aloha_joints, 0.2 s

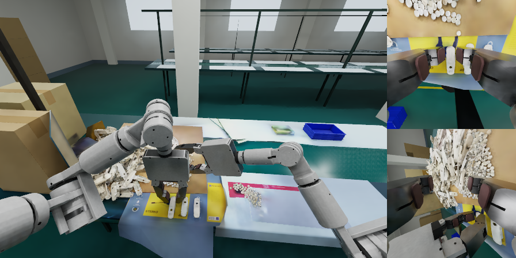R joints 142 -75 -117 -85 67 69 62, 609 56 120, 43 77 -46, -23 -40 -89, 101. L joints -144 -103 151 -90 -46 119 -78, 470 88 16, 4 -1 -100, -8 -100 1, 33. Torso joints 172. Base. Camera 57 -1 662, 83 0 -55, 0 -100 0
[-2.507, -1.792, 2.634, -1.576, -0.796, 2.081, -1.353, 0.33, 2.480, -1.303, -2.043, -1.480, 1.170, 1.200, 1.076, 1.00, 0.172, 0.000, 0.000, 0.000]

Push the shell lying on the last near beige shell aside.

[-2.508, -1.793, 2.633, -1.573, -0.796, 2.083, -1.353, 0.44, 2.480, -1.303, -2.043, -1.480, 1.170, 1.200, 1.076, 1.00, 0.172, 0.000, 0.000, 0.000]
